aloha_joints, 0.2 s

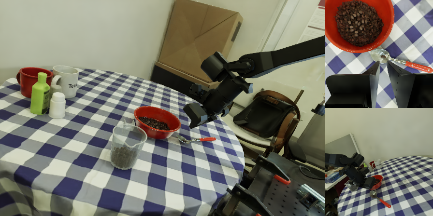R joints -17 122 85 -33 0 -1, 452 -140 80, 33 -10 -94, -29 -96 0, 14. Camera 364 431 338, 32 -87 -38, -85 -44 29
[-0.301, 2.122, 1.482, -0.574, -0.007, -0.009, 0.16]

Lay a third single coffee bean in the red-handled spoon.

[-0.265, 2.174, 1.562, -0.568, -0.003, 0.011, 0.17]
